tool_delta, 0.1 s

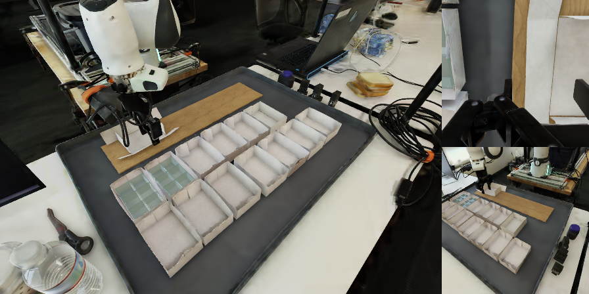R -206 434 461, 3 100 -2, -69 3 72, 64. Camera 469, 0 72 70, 100 -1 0

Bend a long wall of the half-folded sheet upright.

R506494528502500499501
